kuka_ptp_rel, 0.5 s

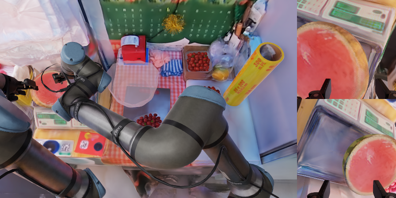R joints -33 -135 -66 -44 92 -151, 583 353 143, 19 38 -91, -49 83 25, 68. L joints -44 -112 -109 -47 68 210, 559 559 74, 28 -21 -94, -24 93 -28, 68. Camera 76 -8 979, 44 -1 -90, 0 -100 1

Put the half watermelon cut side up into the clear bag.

R: PTP_REL {A1 0.35, A2 -9.89, A3 10.93, A4 -0.44, A5 0.08, A6 -1.15}
R: GRIP(68.0)
L: GRIP(68.0)
